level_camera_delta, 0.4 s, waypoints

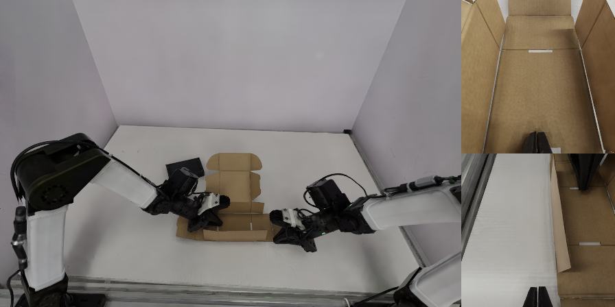R 141 621 346, -77 64 0, 0 1 100, 0. L -29 659 424, 77 64 1, 1 1 -100, 0. Camera 675, 1 66 75, 100 -1 0

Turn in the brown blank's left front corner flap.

R478521516500500499500 L498502499499499502500
